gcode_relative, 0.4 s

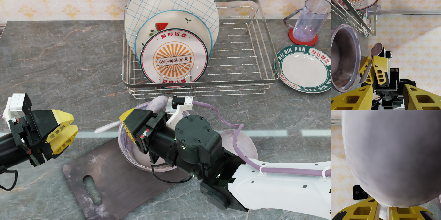R 295 86 176, 58 80 -15, -10 -12 -99, 7. L 264 186 212, 50 -87 -5, 3 -4 100, 30. Camera -9 5 707, 52 0 -85, 0 -100 0

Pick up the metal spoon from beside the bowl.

T1 G91 G1 X3.6 Y-1.9 Z2.7 A2.4 B-2.5 C0.3 S0.0
T2 G91 G1 X-4.4 Y-4.3 Z3.3 A-1.9 B0.3 C-1.0 S30.3
